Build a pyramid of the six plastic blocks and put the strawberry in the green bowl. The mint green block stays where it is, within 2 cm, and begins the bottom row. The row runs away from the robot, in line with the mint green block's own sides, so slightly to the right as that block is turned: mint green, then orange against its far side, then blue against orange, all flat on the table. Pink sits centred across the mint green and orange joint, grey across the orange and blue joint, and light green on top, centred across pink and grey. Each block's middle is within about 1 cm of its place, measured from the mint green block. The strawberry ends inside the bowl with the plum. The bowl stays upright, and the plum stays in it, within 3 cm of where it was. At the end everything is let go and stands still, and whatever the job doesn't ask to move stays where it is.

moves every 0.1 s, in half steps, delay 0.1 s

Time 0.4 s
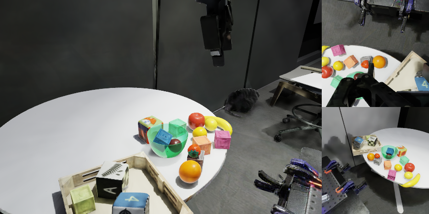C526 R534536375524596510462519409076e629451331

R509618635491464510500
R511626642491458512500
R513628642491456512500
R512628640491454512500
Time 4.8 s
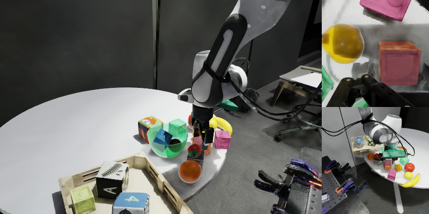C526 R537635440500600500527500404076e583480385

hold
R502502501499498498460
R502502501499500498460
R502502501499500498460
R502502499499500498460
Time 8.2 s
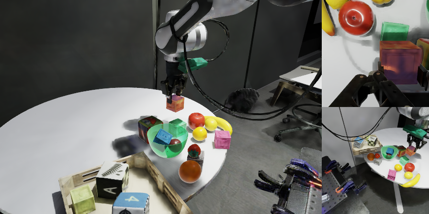C526 R512610483499600499428499430051e576496392

R464544532502516499490
R474514518502510499490
R480492511502508501490
R481478507502506501490
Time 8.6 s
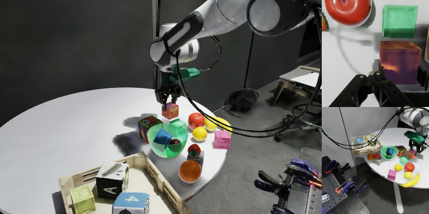C526 R509621487500600500424500435051e572509397

R486474506500506500490
R487476503500506500490
R489478503500506500490
R491484502
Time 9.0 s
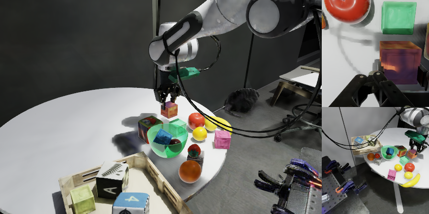C526 R507619488500600500423499436051e572510397

R494490500
R496496499
hold
hold
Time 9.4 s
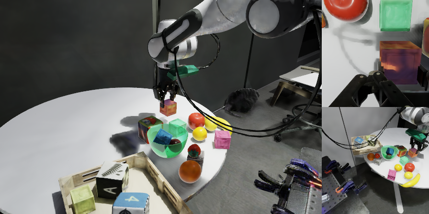C526 R507617488499600500422499437051e572510397

hold
hold
hold
hold
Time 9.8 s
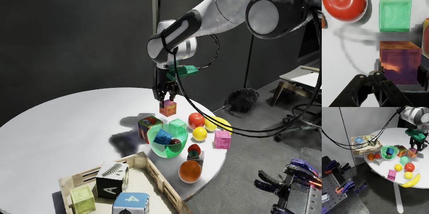C526 R506618488500600500422500437051e572510397

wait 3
R498518499
R494534500501498498490
R493560502
R491578504
R493578504
R492572506
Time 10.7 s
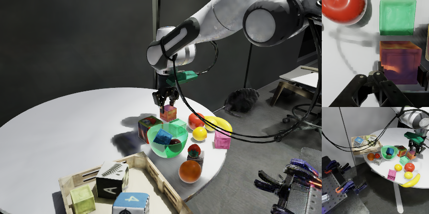C526 R507625487502600499422501437051e571515397

R492550506
R494532507
R495516503
R498506499
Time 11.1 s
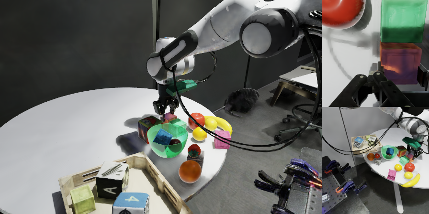C526 R507634487503600499423501437051e570520398

R500502494
R503504490
R506504487
R506500485
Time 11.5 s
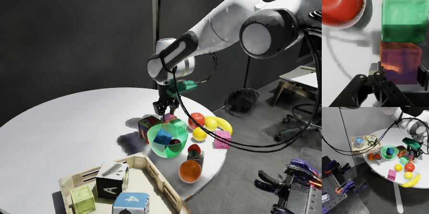C526 R507635487502600500423502437051e570521398

R504496486
R504496486
R504496486
R502496486
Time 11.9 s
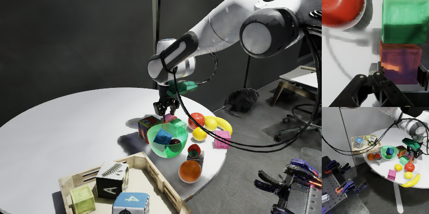C526 R508635487502600500423502437051e570520398

R502496486
R507498483
R511502482
R514508485
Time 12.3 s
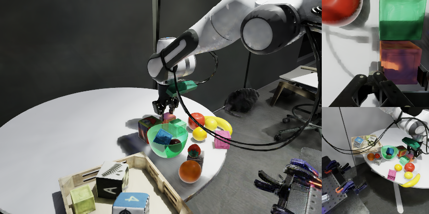C526 R506633486500600501422501437051e570518397

R513512489
R509510496
R504506501
R501502504
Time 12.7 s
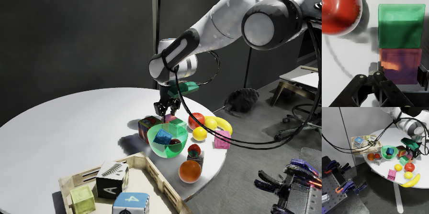C526 R508634485501600500422500437051e570516397

R498500506
R498500506
R498500506
R498500506
R498500506
R498500506
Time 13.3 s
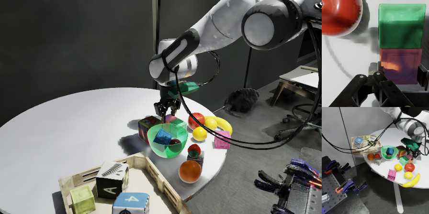C526 R508634485501600500422500437051e570516397

R499500504
R499502504
R501502504
hold
R501504502
R502504501
R500504500
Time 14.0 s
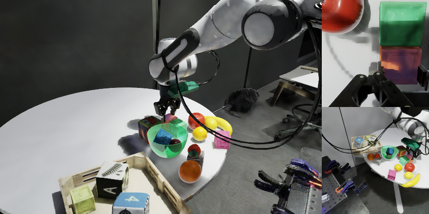C526 R508634485501600500423501437051e570516397

R500504500499500498516
R500504500499500498516
R501502498499500498516
R501500498498500499509
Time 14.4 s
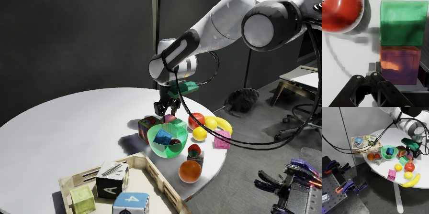C526 R508634485501600501423501436061e570517397

hold
hold
hold
hold
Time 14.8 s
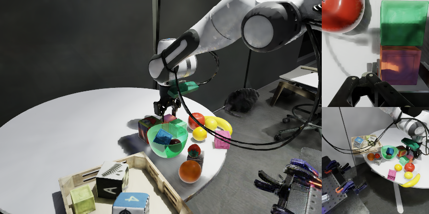C526 R508634485501600500423501436067e571517397

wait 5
R505484495
R508468492
R509420490
R512378487
R514354456506484510500
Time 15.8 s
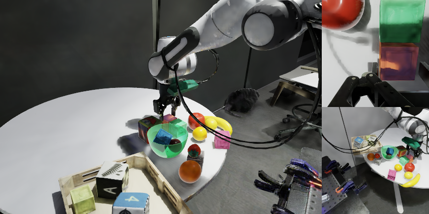C526 R507630486500600500423501436067e571514397

R518350426512468518500
R523388376519454528500
R529432371516460523500
R550472323516452525500
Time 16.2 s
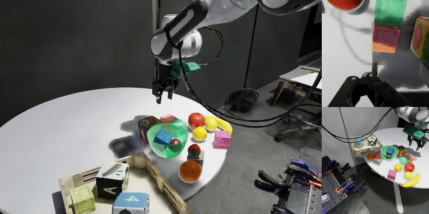C526 R503609484489599508433498426067e575496392

R567508292519444530500
R564508281525438538500
R575510292521448531500
R585512316519460520500
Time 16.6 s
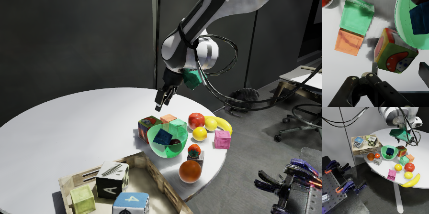C526 R501609459467594510457495410067e584480386

R579512376516478509500
R566512425512490503500
R553508465509498498500
R541500486509502498500
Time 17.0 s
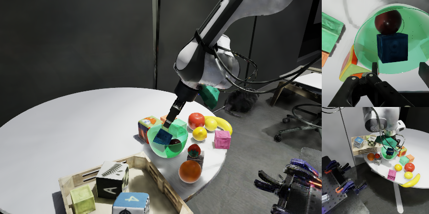C526 R507612440459591509471497404067e594474387

R532496496507502498500
R530492498506504500500
R529492500506504500500
R529492500506504500500
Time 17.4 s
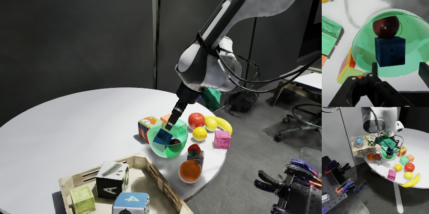C526 R508613438459591510471497404067e594473387

R525494499
R518494496
R509496498
hold
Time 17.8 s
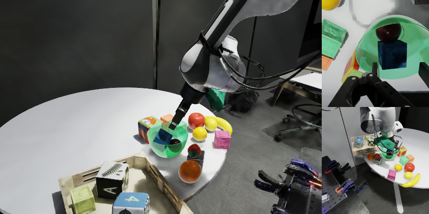C526 R512612438460591513470500405067e595472386

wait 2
R498502501
R498502501
R496502501
R498502501
R498502501
R498502501
R498502501
R485514502502500507508
R474524503505500514508
